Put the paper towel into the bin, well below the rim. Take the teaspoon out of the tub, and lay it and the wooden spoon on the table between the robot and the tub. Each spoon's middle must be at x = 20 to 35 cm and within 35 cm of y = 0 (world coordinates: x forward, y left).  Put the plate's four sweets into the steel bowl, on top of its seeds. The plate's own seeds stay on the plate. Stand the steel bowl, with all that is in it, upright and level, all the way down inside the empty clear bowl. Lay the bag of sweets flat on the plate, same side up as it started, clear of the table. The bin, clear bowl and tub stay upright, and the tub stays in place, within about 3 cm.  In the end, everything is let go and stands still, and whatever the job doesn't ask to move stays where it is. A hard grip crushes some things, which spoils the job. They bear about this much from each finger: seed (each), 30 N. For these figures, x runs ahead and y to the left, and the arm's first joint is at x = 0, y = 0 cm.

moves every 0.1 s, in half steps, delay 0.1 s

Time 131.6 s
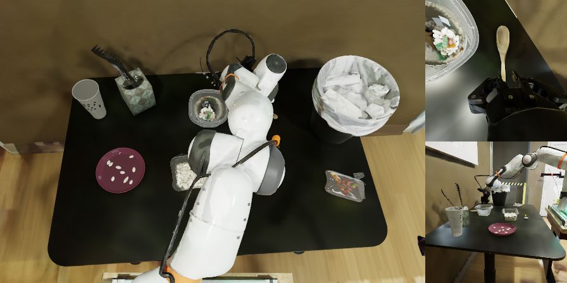C563 R538776440486594532560482578036e512665317

R502530511
R502522509
R500518508
R500516508
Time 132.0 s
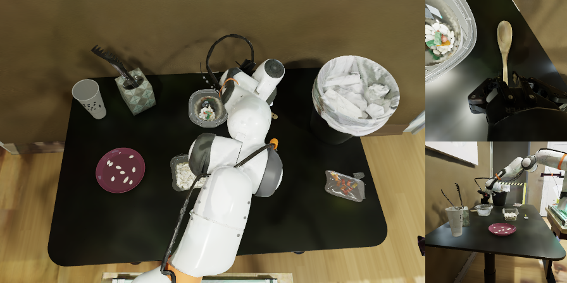C563 R538780440486594532561482577036e512670318

R501518506
R501516506
R501516504
R501510504
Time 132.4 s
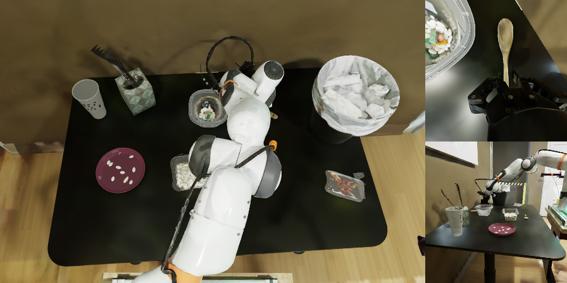C563 R538783441486594533561482577036e512672318

R501506504
R501502504
hold
R500500502500498500464
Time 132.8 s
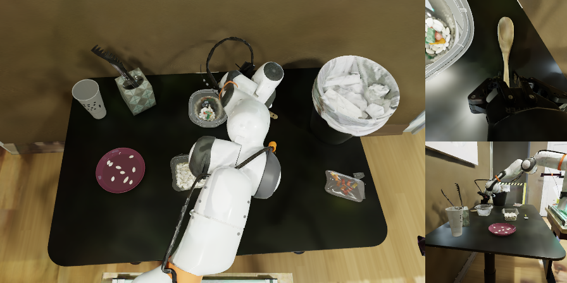C563 R538784441487593533561482577036e512673318

R500500502500498500464
R500502502500498500467
R500502500500498500477
R498502500500498500487
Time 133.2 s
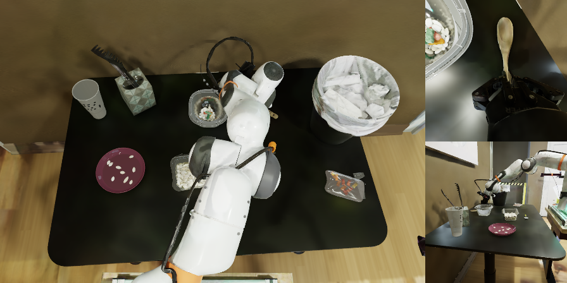C563 R539783441487593533561481577013e512674318

R498502498500498500488
R498502498500498500488
hold
R498492498
R498484498
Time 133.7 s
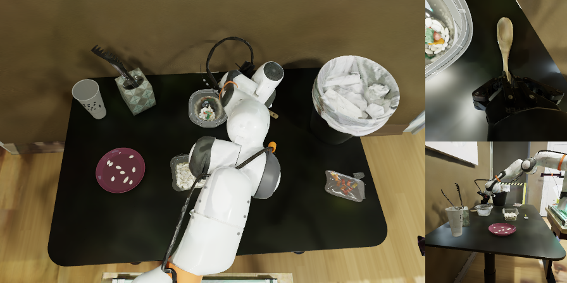C563 R538783441487593533560481578013e512674318

R500468498
R501452496
R501414494
R498382489
